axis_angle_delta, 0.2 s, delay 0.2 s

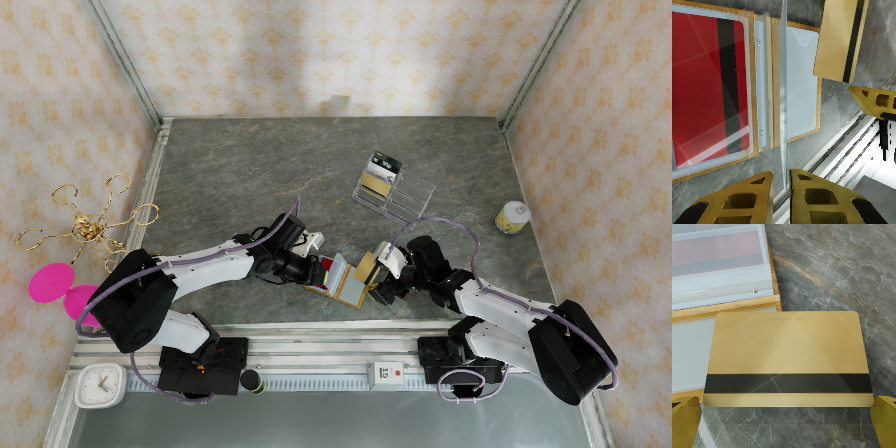R 189 -118 37, 37 60 -70, 85 -53 -1, 84. L 160 26 67, -4 -67 -74, -28 -71 65, 4. Camera -189 15 960, 49 -2 -87, -1 -100 2

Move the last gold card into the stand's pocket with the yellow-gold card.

right position: 1.7 -0.7 1.7; rotation: 0.67 -0.41 -0.62 2.7; gripper: 7.3
left position: 0.5 -0.7 0.7; rotation: 0.78 -0.45 0.44 8.0; gripper: 0.4
